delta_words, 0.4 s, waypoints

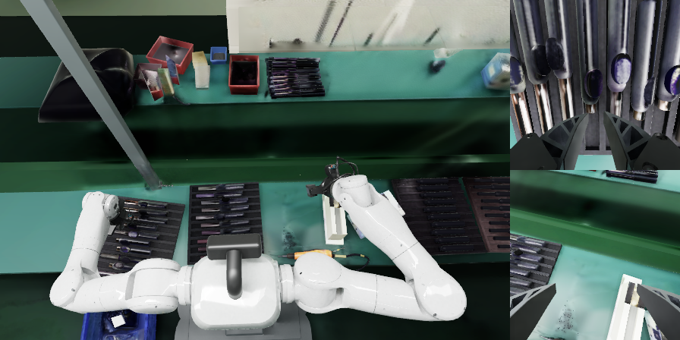R 261 1029 477, -18 83 53, 95 1 30, 89. L -551 1307 417, -6 100 4, -15 3 -99, 28. Camera 1381, 1 89 46, 100 -2 0

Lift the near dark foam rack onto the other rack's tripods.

R left 3 down 4 away 4 tipaway 0 L left 85 down 10 near 35 tipnear 2 ccw 1 tipright 3 open 1
